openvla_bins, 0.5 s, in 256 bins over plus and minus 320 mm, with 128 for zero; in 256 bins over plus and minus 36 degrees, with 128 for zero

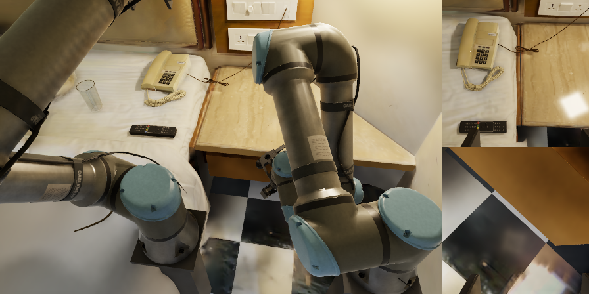R 212 144 1140, 10 30 95, 82 -57 10, 88. L -163 -335 740, 16 20 97, 98 6 -18, 88. Camera 1023, -8 -66 -74

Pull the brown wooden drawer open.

142 138 131 146 134 129 255 128 128 128 128 128 128 255
